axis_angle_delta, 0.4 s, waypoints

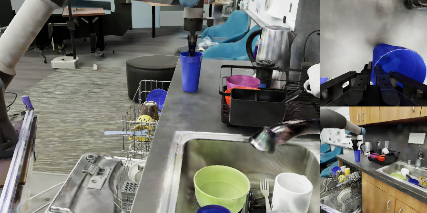R 742 173 826, -3 -6 -100, -41 -91 6, 4. Camera 260 -987 1146, 26 88 -40, 96 -29 0

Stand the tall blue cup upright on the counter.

position: 0.0 0.0 -0.4; rotation: -0.91 -0.03 0.40 0.1; gripper: 0.0
